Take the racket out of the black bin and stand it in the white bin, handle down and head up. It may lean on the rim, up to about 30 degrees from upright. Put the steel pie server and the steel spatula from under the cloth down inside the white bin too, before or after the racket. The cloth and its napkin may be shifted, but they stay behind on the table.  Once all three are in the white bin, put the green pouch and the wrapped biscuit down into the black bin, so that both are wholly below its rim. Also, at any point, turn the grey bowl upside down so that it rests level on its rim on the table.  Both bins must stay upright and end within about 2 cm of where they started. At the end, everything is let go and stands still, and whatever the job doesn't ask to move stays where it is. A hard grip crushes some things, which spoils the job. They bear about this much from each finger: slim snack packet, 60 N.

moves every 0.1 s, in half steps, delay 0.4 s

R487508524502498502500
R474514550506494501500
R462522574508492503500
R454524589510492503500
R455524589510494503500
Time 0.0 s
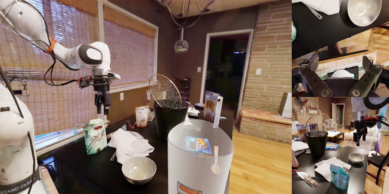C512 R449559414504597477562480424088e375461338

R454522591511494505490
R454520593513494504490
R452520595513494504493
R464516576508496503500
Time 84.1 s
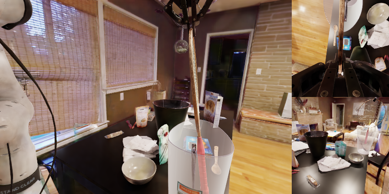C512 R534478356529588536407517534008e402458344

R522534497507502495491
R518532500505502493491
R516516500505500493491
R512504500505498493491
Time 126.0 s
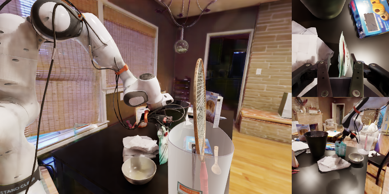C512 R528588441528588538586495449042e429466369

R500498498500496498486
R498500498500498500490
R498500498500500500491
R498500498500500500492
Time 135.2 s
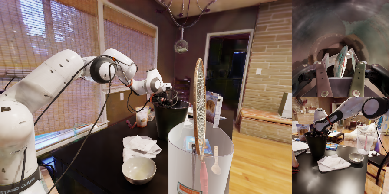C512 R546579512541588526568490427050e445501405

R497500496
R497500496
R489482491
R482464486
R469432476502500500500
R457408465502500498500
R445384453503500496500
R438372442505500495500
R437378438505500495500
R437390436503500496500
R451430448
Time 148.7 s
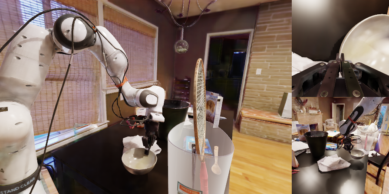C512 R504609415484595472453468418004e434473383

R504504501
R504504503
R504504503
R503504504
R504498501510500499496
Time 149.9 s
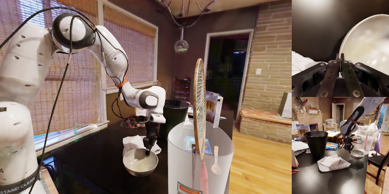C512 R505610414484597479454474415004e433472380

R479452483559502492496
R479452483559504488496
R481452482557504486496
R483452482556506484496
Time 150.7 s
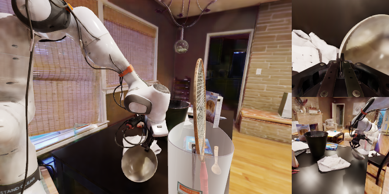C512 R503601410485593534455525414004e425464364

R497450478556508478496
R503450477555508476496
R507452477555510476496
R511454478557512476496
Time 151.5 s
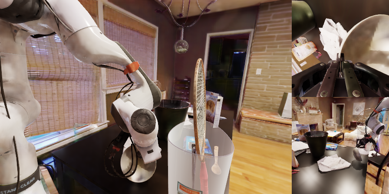C512 R501592404501563578462572442004e421461356

R532482482553514473496
R534488481553516473496
R540496481553516473496
R544504480553516473496
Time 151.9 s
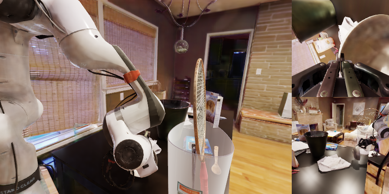C512 R501587402510540591470589465004e425463353

R548516479553514473496
R550526479551514473496
R548536481547514475496
R544544484541512478496
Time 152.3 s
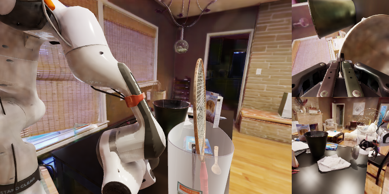C512 R502585401517513598481598490004e437469350

R539546487534510481496
R535544489526510486496
R533536490517508492496
R529528490511508494496
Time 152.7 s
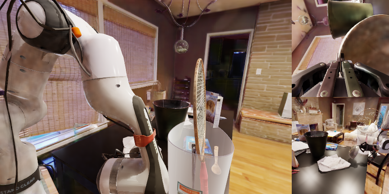C512 R504587399521489597493599513004e453482346

R527512490508508497496
R525506491506508497496
R520504487498508498514
R518502483490510497511
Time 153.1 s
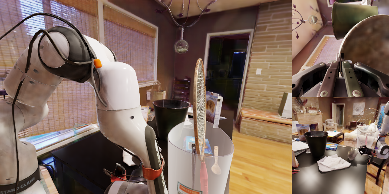C512 R506595399521477595499597524004e463494343

R515500478482510498523
R513502474472510500514
R508504471464510503523
R502506469460508505516
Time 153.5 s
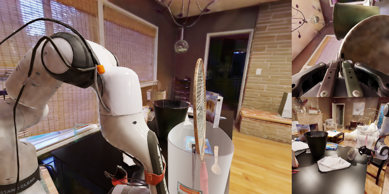C512 R507595399521475595501597525009e464496343

R494510473459506508519
R490514473459504512511
R489522475457504514521
R489526475457504514512
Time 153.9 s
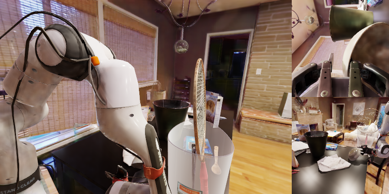C512 R509596396523484596503599515035e461492343

R489532475459504514521
R489536475459504514514
R489542475459504514519
R491548477459504514513
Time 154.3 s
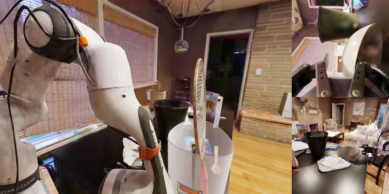C512 R508599392524503597500600497054e455484345

R491552479462504515511
R493554479462504515506
R493554479463504513508
R495552476467504512500
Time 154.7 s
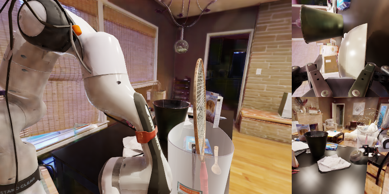C512 R507606390524522594496597478077e451479348

R494542471473506510500
R493536463477506509500
R491524445483508506500
R486514429487508506500
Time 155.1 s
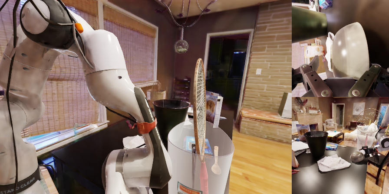C512 R506614388522539589492592461087e449477351

R483488420491506505500
R480466414493506505500
R483422420496506503500
R484384425498506502500
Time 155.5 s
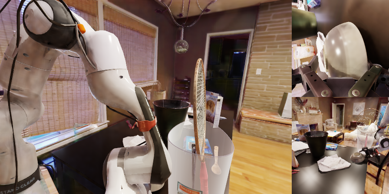C512 R505619384521548585490588453088e449477352

R484368438500508502500
R483366448502508500500
R484402468502508500500
R486440484502508502500
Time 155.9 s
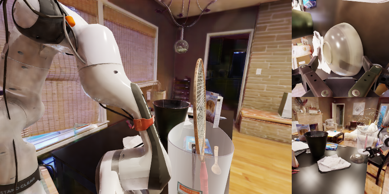C512 R503616373519552583489586450088e445474350

R487474494501506504500
R489494495501506504500
R491502493499506504500
R495502493499506504500
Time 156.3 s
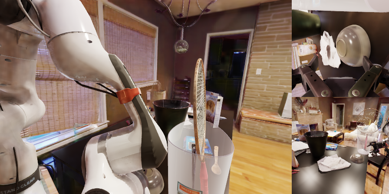C512 R502600366521551583490586450088e432466346

R499500490
R501498490
R501498492
R501498496
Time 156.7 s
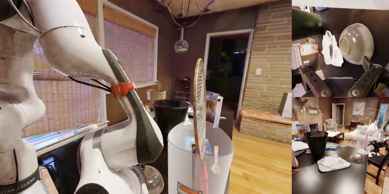C512 R501598367521551584489586451088e428464346

hold
hold
hold
hold
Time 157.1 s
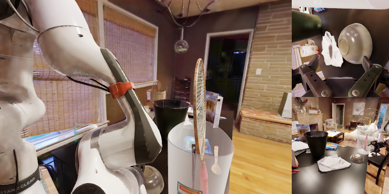C512 R501598365522551583487586450088e428464346

hold
hold
hold
hold
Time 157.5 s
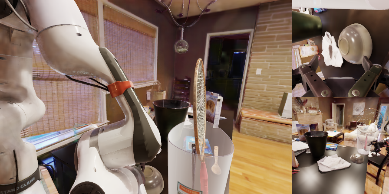C512 R501597365522552583486586450088e427464346

hold
hold
hold
hold
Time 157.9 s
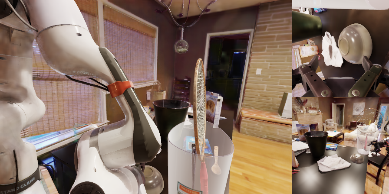C512 R501597365522552583486586450088e427464346

hold
hold
hold
hold
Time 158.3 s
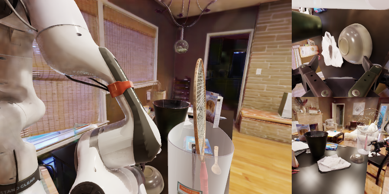C512 R501597365522552583486586450088e427464346

done
